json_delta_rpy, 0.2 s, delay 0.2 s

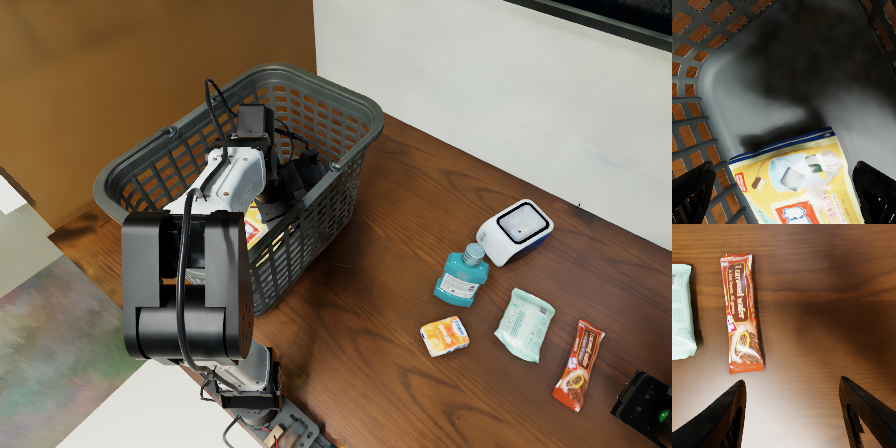R 329 -195 130, 51 -2 -86, -2 -100 0, 56. L 281 454 137, 42 20 -89, -37 -85 -37, 86. Camera -38 61 727, 46 37 -80, 63 -78 0

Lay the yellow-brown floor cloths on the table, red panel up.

{"left": {"position": {"x": -2.0, "y": 0.1, "z": -25.2}, "rotation": {"roll": -0.9, "pitch": -1.3, "yaw": 0.0}}}
